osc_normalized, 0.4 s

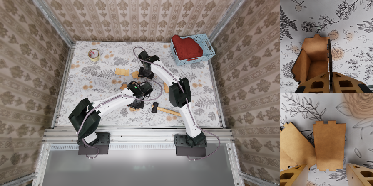R 443 -11 16, 9 16 -98, -11 -98 -17, 44. L 210 43 67, -2 -1 -100, -20 -98 1, 2. Camera 23 21 850, 33 0 -94, 2 -100 1

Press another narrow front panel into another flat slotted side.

[0.001, -0.001, -0.022, 0.002, 0.000, 0.003, 0.08, 0.002, 0.000, -0.001, 0.000, 0.000, 0.000, 1.00]
